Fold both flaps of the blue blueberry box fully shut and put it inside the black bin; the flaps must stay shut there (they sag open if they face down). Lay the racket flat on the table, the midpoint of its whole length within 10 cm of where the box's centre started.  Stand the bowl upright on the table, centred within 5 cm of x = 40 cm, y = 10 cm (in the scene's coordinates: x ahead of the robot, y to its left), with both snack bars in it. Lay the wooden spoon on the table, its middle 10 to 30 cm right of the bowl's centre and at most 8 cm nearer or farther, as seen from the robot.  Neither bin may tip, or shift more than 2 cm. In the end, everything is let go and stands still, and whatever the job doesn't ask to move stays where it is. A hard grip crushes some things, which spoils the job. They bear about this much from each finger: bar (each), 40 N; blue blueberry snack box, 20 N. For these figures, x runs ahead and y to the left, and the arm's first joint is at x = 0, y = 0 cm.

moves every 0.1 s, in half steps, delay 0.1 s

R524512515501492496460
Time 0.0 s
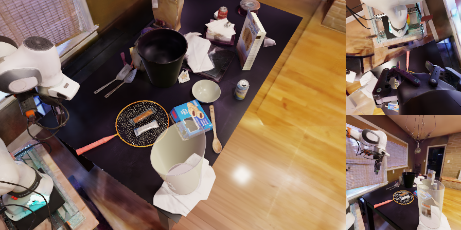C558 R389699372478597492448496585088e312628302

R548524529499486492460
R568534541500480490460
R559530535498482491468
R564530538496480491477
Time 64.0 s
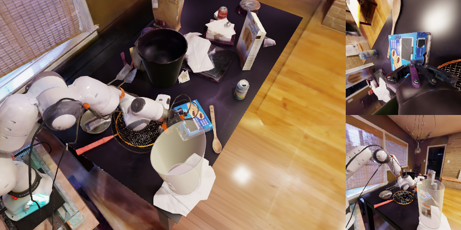C558 R511780418556579526428562468006e403660366

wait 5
R500500500500500500495
R500500500500500500495
hold
hold
hold
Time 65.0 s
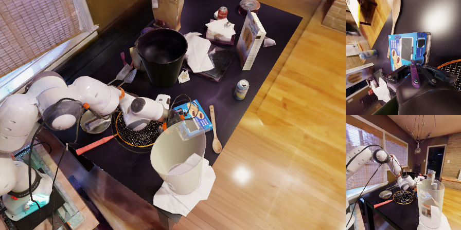C558 R511780418556579526428562468001e403660366

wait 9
R500500500500500500540
R500500500500500500540
R500500500500500500540
R500500500500500500540
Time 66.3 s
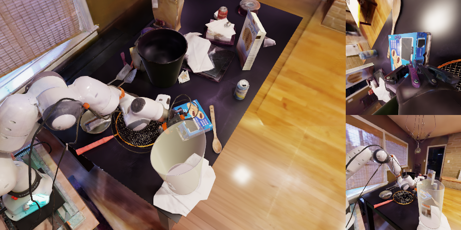C558 R511780418556579526428562468016e403660366

R500500500500500500540
R500500500500500500540
R500500500500500500540
R500500500500500500540
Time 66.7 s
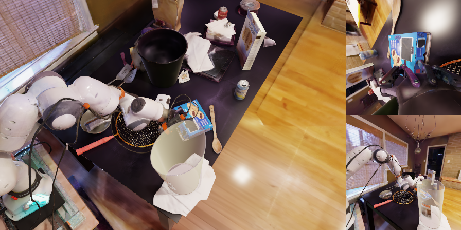C558 R511780418556579526428562468051e403660366

R500500500500500500533
R500500500500500500525
R500500500500500500516
R500500500500500500507
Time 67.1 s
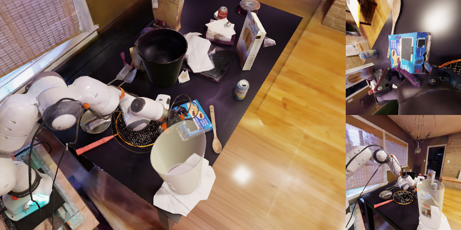C558 R511780418556579526428562468081e403660366

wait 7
R498514500
R496528499
R498540500
R502546500
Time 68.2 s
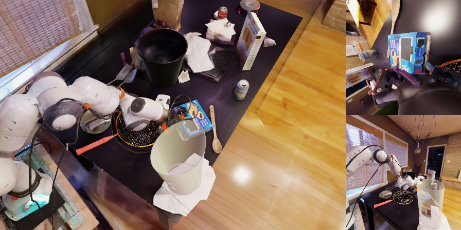C558 R510781418556579526428561468088e403660366

R506536503
R513524506
R519514510
R523508510
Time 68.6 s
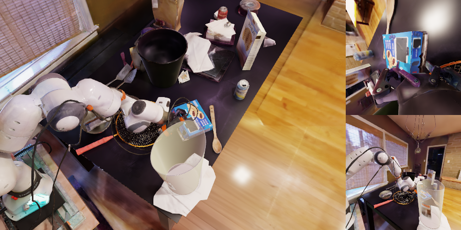C558 R510786418555580525427560468088e405663367

R524506511
R521506508
R521508508
R521510508
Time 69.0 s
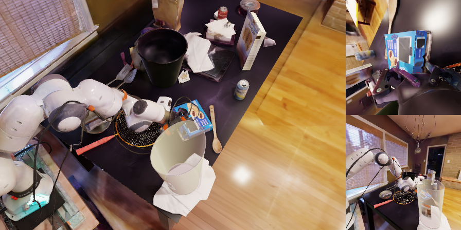C558 R512785419556579526428562468088e405664367

R517510507
R513510505
R510510502
R508512501
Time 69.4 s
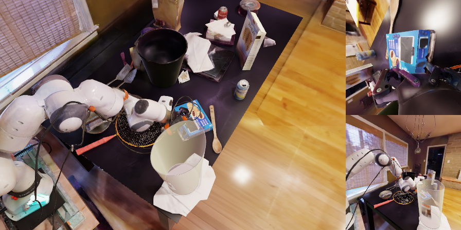C558 R514785420556578526428562468088e406666367

R506512499
R504510499
R504506499
hold
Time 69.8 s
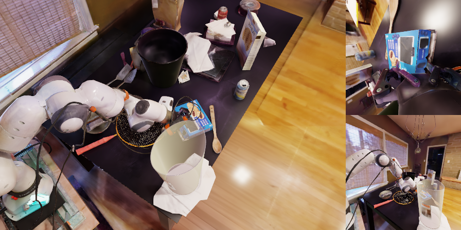C558 R514786420556579526428562468088e406667367

hold
hold
hold
hold
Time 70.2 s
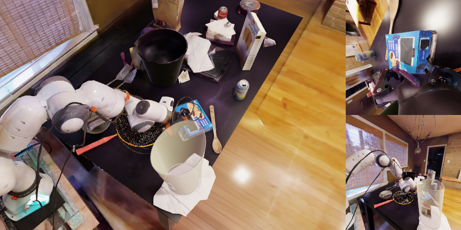C558 R515787420556578526428562468088e406667367

hold
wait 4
R502500500
R508498503
R508492503
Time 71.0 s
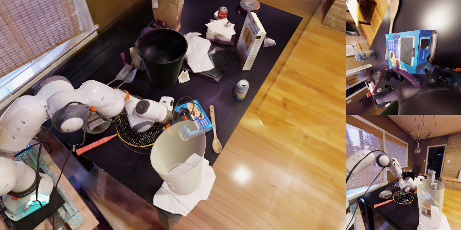C558 R515787420556578526428562468088e406667368

R508484503
R504476503
R502470502
R502464502
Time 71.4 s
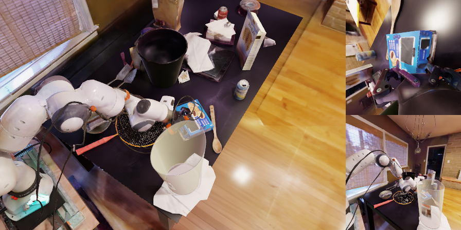C558 R516786421557578526429562468088e406667368

R502460502
R502458502
R504458503
R506460503
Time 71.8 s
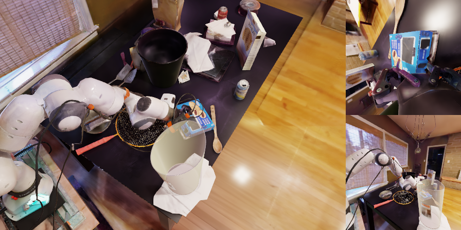C558 R517781421557578526429562467088e405665368

R509464504
R508472503
R504482503
R500488502
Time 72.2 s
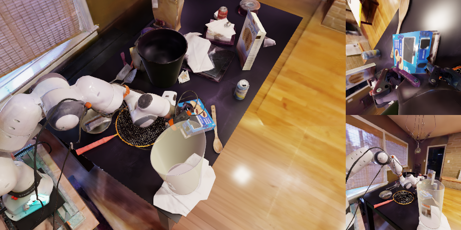C558 R519777422557578526429562467088e404663367

R498492500
R498492500
R498492500
R498492500
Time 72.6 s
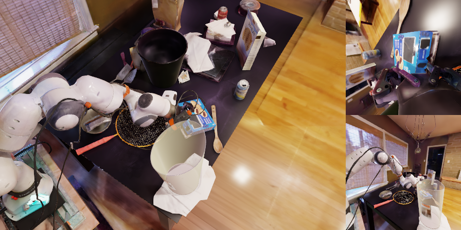C558 R519777422556578526429562467088e404663367

R498492500
R496496499
R496498499
R496500497
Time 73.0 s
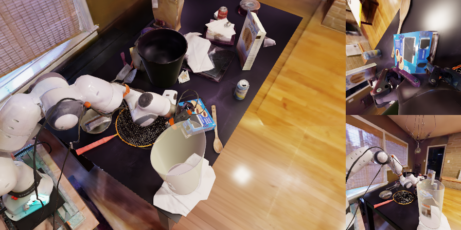C558 R519776422556578526429562468088e404662367

R496502497
R496502497
R496502497
R496502497
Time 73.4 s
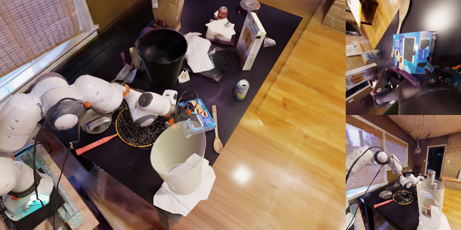C558 R519776422556578526428562468088e404662367

hold
hold
hold
hold
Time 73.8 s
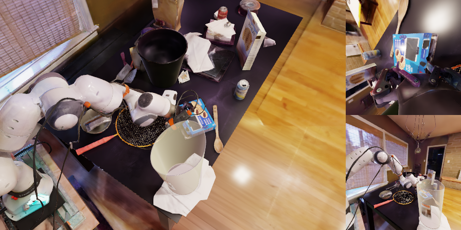C558 R519776422556579526428562468088e404662367

hold
hold
hold
hold
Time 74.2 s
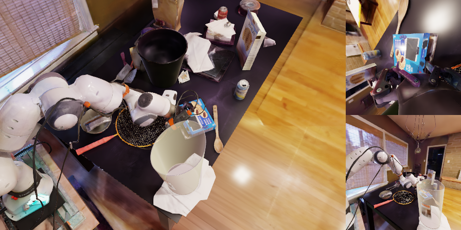C558 R519776422556579526428562468088e404662367

hold
hold
R490506500500506500486
R482512499500510500486
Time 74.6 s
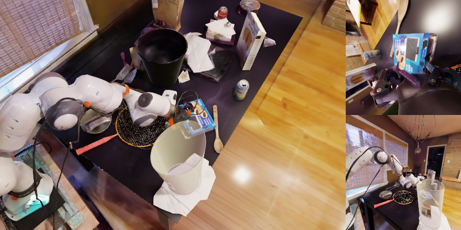C558 R518776422556579525428562468087e403662368

R482512499500508500488
R478510498500506498478
R481508494500504498480
R482504489500502500482
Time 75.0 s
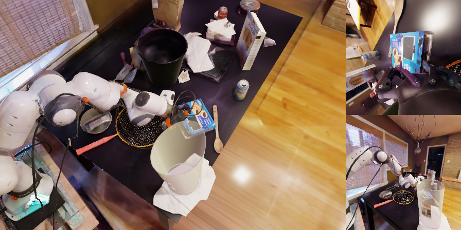C558 R515778422557579523427561470067e401662370

R482502489500502500492
R483502491500502500479
R483502493500500500480
R485504495500500500482
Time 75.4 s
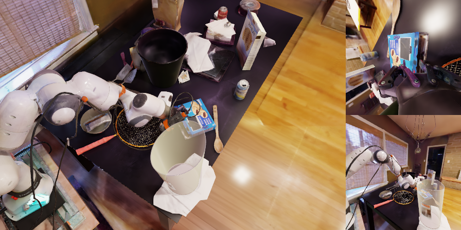C558 R513779420557579523427561471047e401661371

R489504496500500498481
R494502499502500498490
R496500501502500498490
R497498504
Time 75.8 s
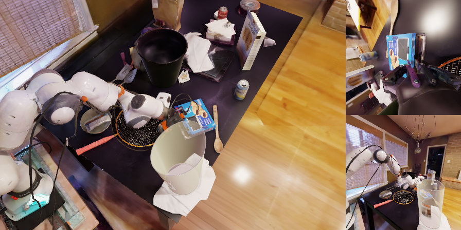C558 R511780419557579522427561471024e400661371

R499498504
R499498506
R499498506
R499500504
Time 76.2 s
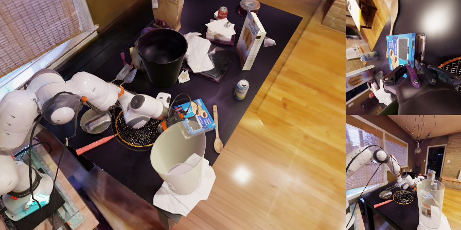C558 R511780419558579522427562471023e400660371

hold
hold
R502500498500500502479
R502500498500500500479
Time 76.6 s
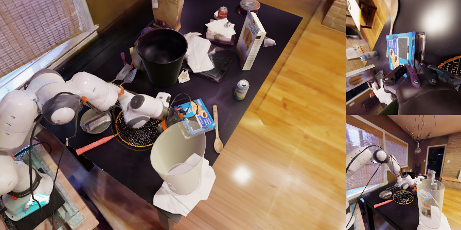C558 R511780420558578523427562471023e400660371

R500500500500500500481
R500500502500498502491
hold
hold
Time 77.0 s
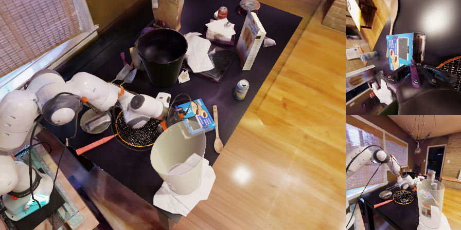C558 R511780420558578523427562472002e401660370

hold
hold
hold
hold
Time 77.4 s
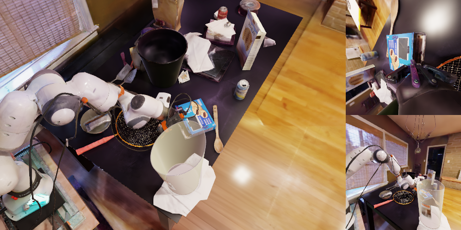C558 R511779420557579523427562471002e401660370

hold
hold
hold
hold
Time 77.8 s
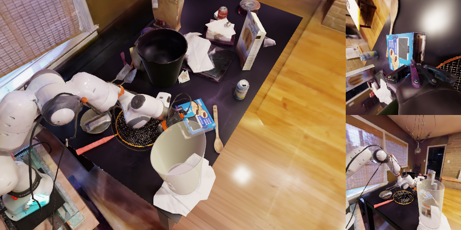C558 R511779420557579523427561471002e401660370

hold
R502502500498500498514
R502502500498500498505
hold
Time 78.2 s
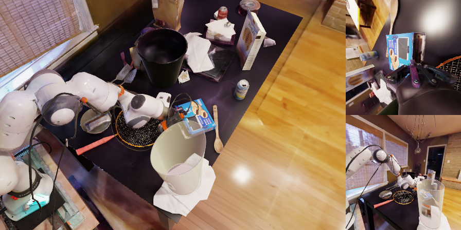C558 R511779420557579523426561471009e401660370

R502502500498500498494
hold
hold
hold
